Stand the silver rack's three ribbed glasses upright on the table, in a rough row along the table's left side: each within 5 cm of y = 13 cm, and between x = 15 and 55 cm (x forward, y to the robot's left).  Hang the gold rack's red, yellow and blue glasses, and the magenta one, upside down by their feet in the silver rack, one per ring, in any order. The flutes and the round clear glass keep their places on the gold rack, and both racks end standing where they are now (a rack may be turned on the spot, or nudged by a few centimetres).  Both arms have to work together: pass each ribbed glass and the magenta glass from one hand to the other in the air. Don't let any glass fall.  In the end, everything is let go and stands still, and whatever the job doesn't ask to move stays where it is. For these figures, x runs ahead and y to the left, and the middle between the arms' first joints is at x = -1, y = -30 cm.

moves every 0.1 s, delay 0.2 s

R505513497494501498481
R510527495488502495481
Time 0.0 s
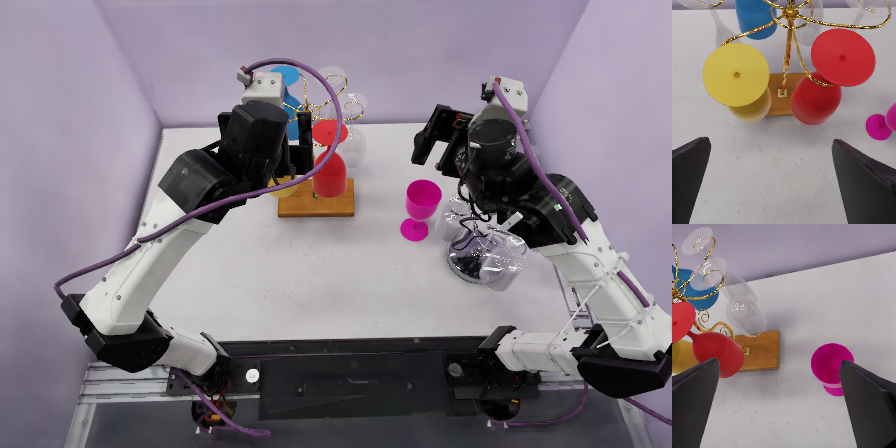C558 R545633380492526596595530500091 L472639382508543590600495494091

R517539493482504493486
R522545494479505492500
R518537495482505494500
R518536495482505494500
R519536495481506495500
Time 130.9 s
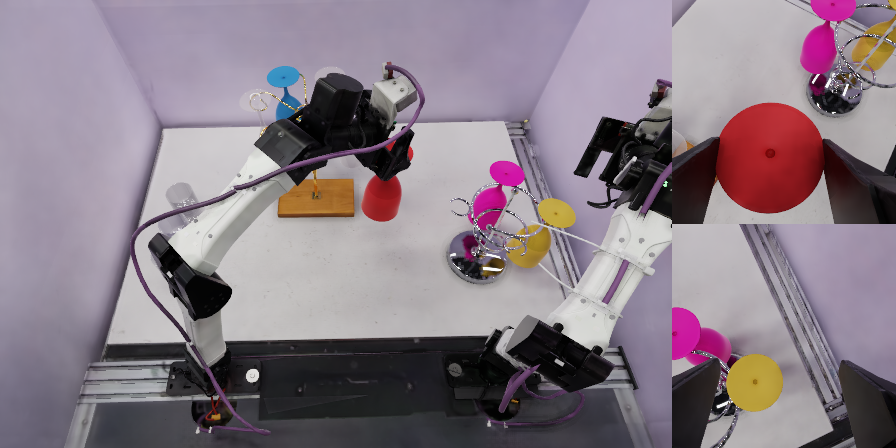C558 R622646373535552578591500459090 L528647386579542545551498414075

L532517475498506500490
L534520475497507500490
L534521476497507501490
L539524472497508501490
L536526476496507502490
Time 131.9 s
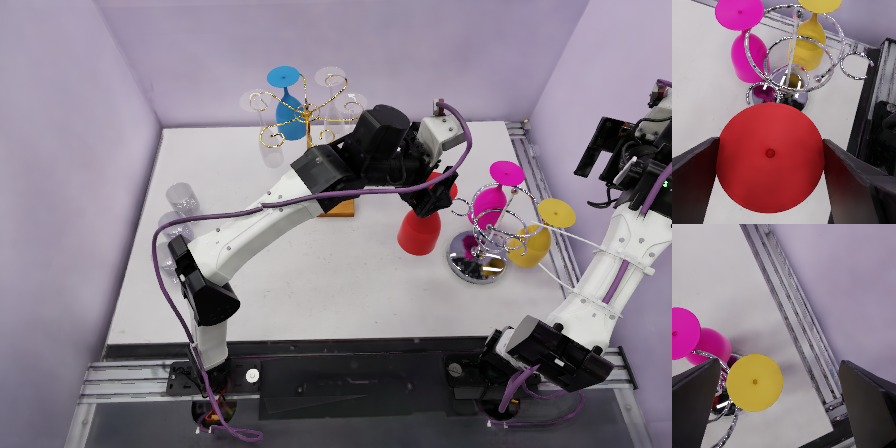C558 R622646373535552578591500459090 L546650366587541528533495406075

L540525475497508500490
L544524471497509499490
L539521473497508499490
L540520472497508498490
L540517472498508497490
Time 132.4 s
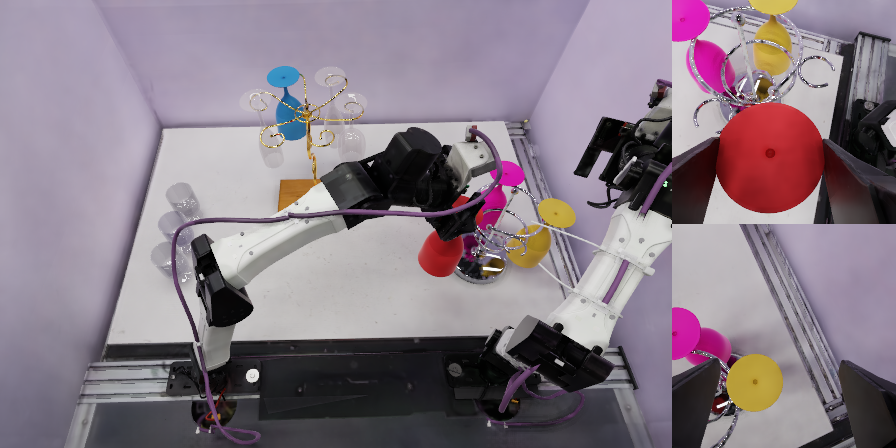C558 R622646373535552578591500459090 L558656356589542519523493403075

L545516471498508496490
L540517474498507497490
L538519477498507497490
L534519482498505497490
L533515485499505496490
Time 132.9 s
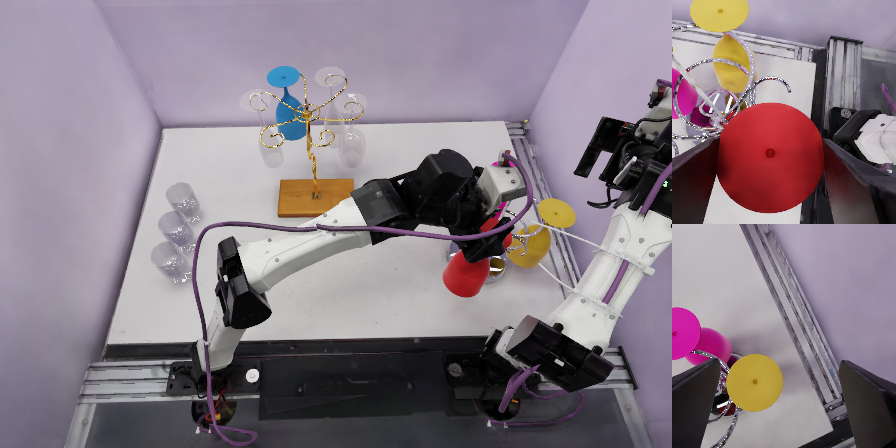C558 R622646373535552578591500459090 L570660347591540509513491401075

L531514485499504496490
L528514484499504497490
L525513486499504497490
L523512489499503497490
L522512490499503497490
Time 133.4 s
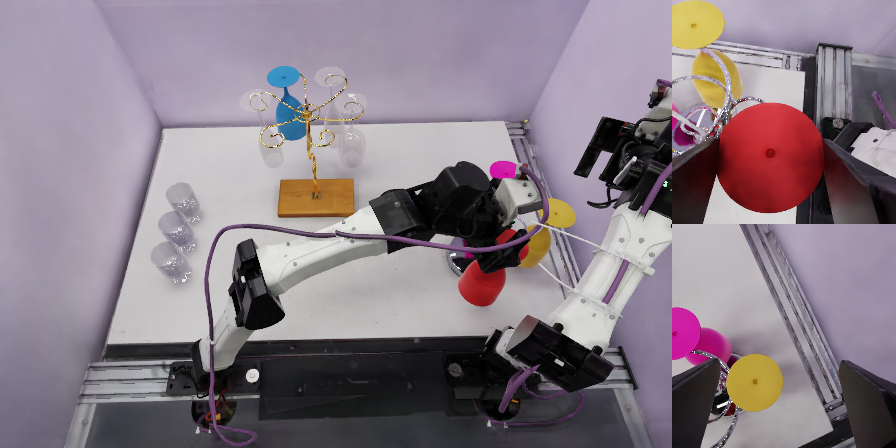C558 R622646373535552578591500459090 L577663344593537506510491401075

L521513491499503498490
L521514489498503498490
L521514489498503498490
L518514489498502499490
L515513490
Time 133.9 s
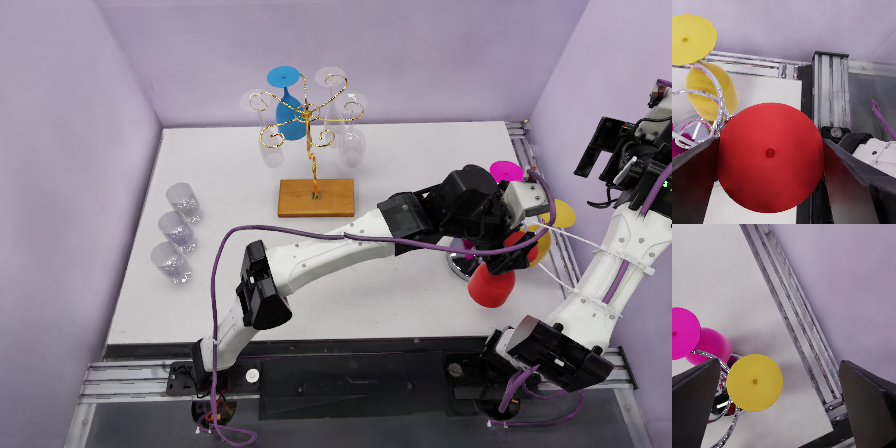C558 R622646373535552578591500459090 L581663343594535504507491401075

L513511491
L512511492
L511512492
L511512492
L510512493
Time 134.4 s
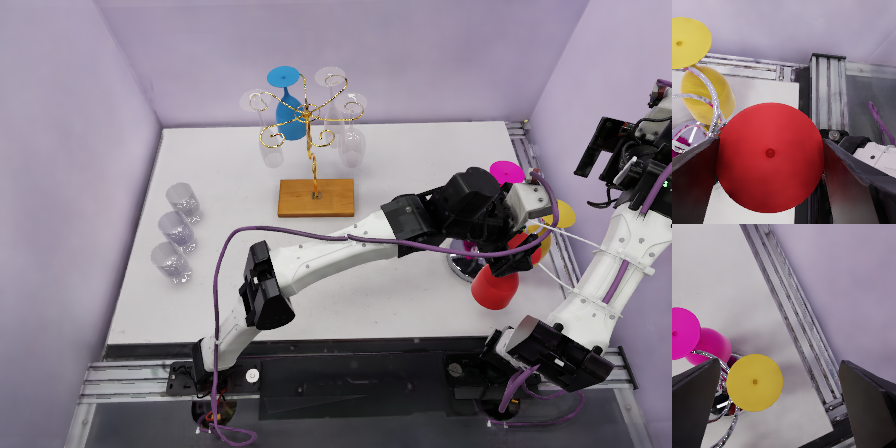C558 R622646373535552578591500459090 L582664343594534503507491401075

L507511496
L503507499
L500502502
L499498502
L499499502
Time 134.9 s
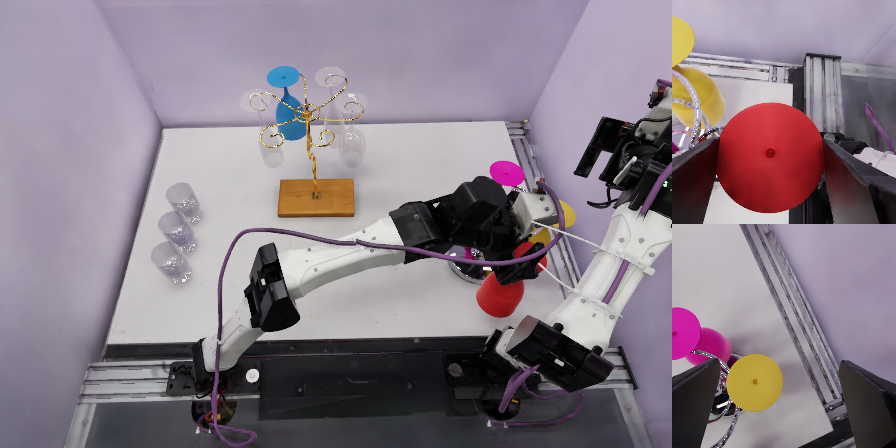C558 R622646373535552578591500459090 L585667340594534502505489401075

L498499502
L498499501
L498500502
L498499501
L498499501
hold
L500502510
L502505519500500499490
L501509521499500501490
L500514523498500503490
L502511523498500503490
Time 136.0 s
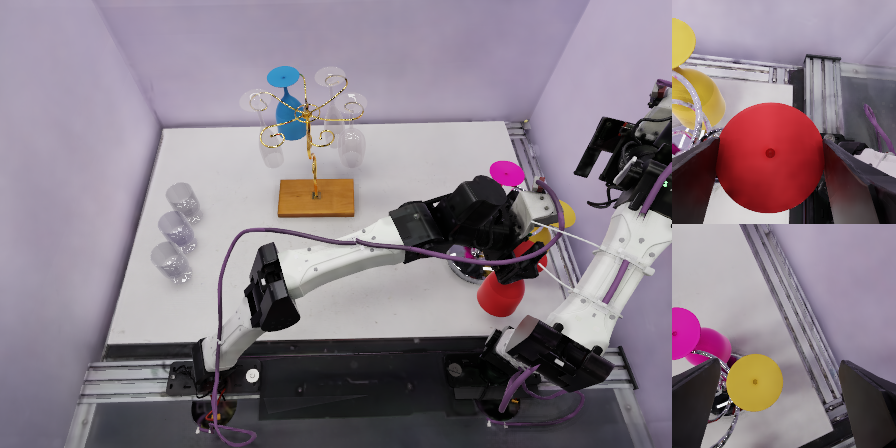C558 R622646373535552578591500459090 L585667342594534501506489401075

L502509519498501503490
L504505516500502501490
L503505515502502500490
L501504510503502499490
L499503506504503499490
